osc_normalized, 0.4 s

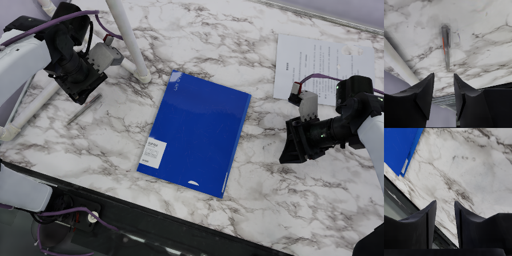R 292 -214 75, -15 49 -86, 56 -67 -48, 32. L 286 346 77, 2 2 -100, -50 -86 -3, 32. Camera 129 -11 748, 23 7 -97, 29 -96 0

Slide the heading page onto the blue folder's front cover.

[0.250, -0.183, 0.002, -0.099, -0.131, 0.311, 0.31, 0.001, 0.000, -0.008, 0.006, -0.006, 0.000, 0.32]
